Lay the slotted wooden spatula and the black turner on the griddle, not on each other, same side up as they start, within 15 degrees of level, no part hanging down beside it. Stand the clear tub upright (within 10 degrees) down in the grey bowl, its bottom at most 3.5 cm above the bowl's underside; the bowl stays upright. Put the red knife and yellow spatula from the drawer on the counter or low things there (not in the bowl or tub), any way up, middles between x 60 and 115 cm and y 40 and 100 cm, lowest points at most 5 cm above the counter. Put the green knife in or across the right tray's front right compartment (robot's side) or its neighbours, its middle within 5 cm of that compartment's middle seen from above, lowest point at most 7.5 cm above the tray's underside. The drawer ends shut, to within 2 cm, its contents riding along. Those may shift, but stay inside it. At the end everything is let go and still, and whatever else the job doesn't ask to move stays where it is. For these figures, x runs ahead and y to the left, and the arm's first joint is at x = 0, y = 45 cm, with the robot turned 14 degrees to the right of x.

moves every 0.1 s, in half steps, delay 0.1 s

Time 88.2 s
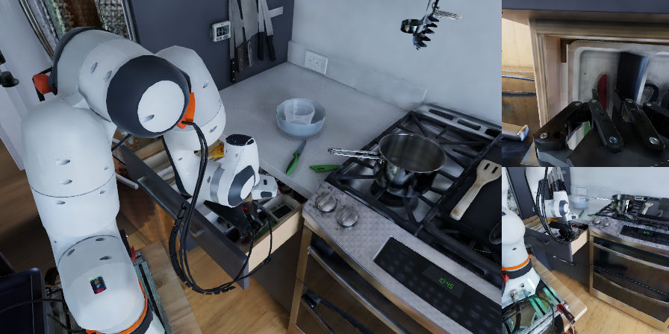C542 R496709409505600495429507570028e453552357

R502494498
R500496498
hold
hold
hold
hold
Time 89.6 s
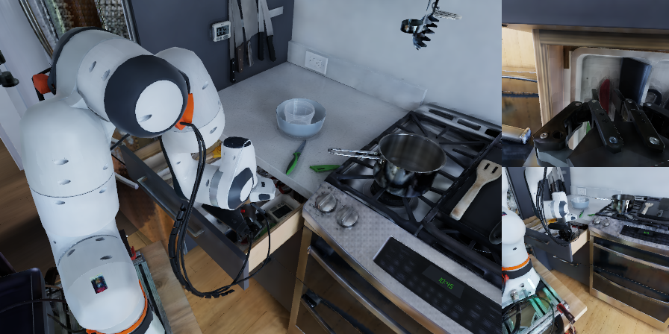C542 R495710407506600494429509569028e453552357

R502528502
R504528503
R504528503
R503526505
R503522507
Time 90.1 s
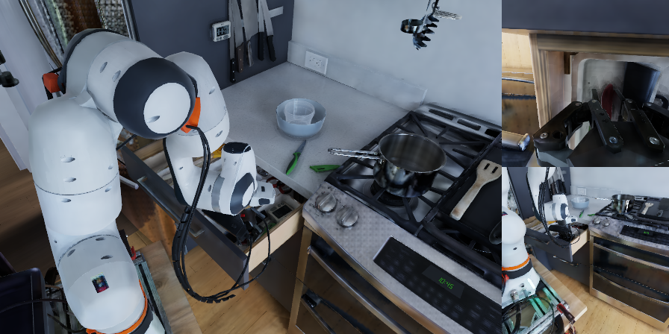C542 R495713406506600494429508569028e455553358

R503518509
R505514509
R505512509
R505512509
R505510509
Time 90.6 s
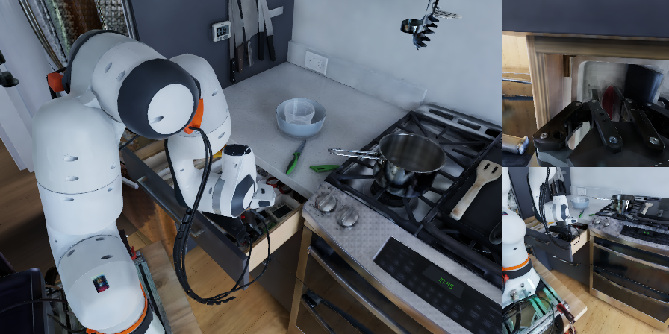C542 R495714406506600494429508570028e456554359

R503510509
R501510506
R499508504
R498508502
R496508501
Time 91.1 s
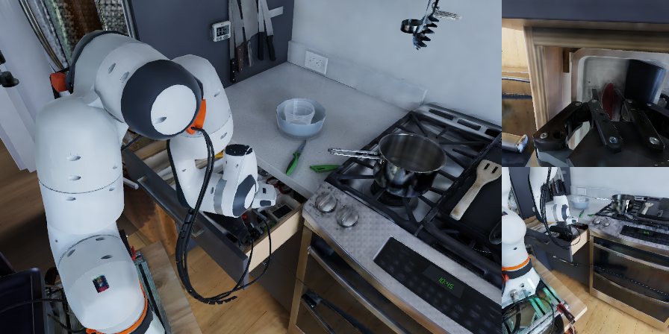C542 R496714407506600495429508570028e457554359

R496508501
R496508501500500502472
R496508501500500502472
R496508499500500502474
R498504500500500502482
R498504500500500502483
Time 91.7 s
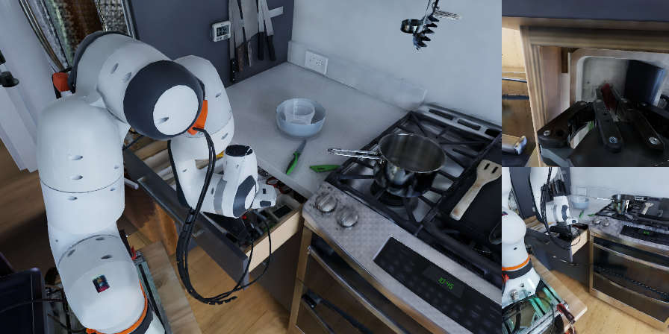C542 R496715407506600495429508570017e457555359

R498504500500500502483
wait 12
R489492490
R483482483
R475468478
R470454473
R468424474
R471398477
R482368485499486496490
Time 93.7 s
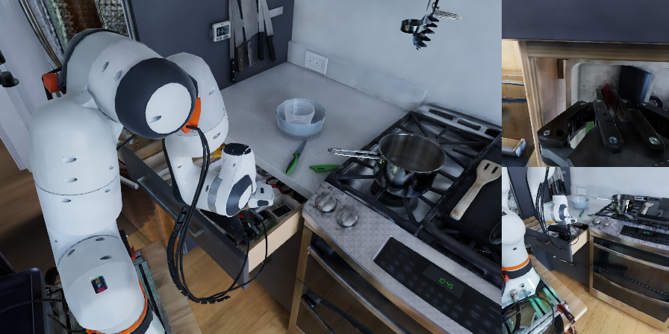C542 R492712407503600496430505571017e453553357

R491348492499476496490
R495342507499468496490
R494342523499464496490
R496354540500462498490
R500366553500464500490
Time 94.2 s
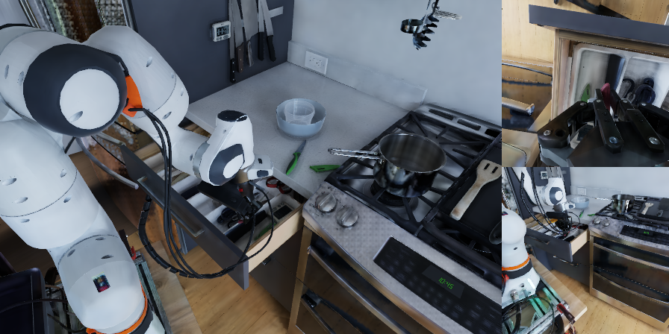C542 R493692410506600496422507562017e435546347

R502392561500468502490
R505412566499472504490
R508438574499476506490
R511456581499476506490
R512470585499478506490
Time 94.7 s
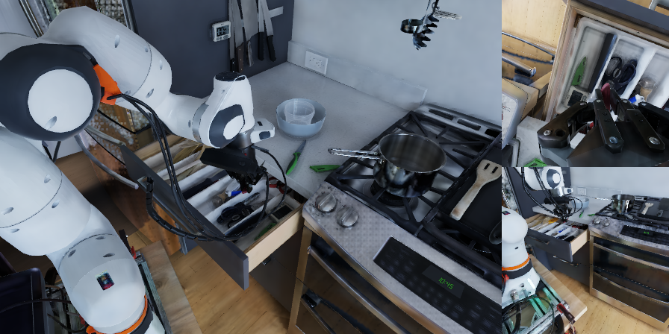C542 R495672424510600498412510546017e429546343

R513484591497478506490
R515490594495480505490
R517492594495480505490
R519494596495482505490
R518494598495482505490
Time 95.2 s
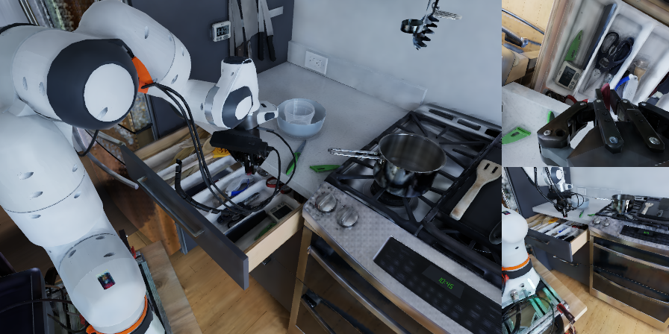C542 R498669438509600499408509538017e437547350

R519494596495484503490
R516496598495486503490
R516496600497488504490
R514496600497490504490
R515496596497492504490
